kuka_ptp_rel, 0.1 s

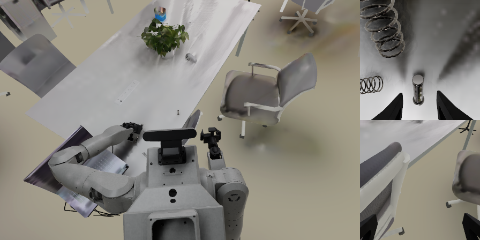R joints 32 -4 -2 127 -4 -26 0, 443 -247 160, 94 0 -35, 1 -100 2, 90. L joints 51 61 -87 -96 -98 -30 17, 565 271 27, 43 -19 -88, 42 91 1, 36. Camera -122 -24 1362, 48 -2 -88, -7 -100 -2

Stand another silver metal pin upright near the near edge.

R: GRIP(89.4)
L: PTP_REL {A1 -0.04, A2 -0.11, A3 -0.06, A4 0.22, A5 -0.06, A6 0.05, A7 -0.11}
L: GRIP(36.8)
